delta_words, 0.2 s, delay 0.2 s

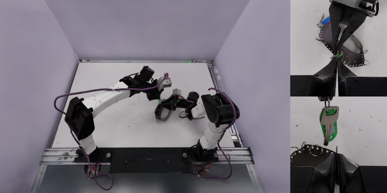R 107 763 405, -99 4 15, 15 1 99, 2. L 83 667 400, 76 63 12, 19 -5 -98, 3. Camera 854, 0 86 52, 100 0 0

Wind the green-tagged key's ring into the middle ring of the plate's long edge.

R right 0 tipaway 0 close 2 L right 21 up 9 away 7 tipaway 3 ccw 5 tipright 2 close 3
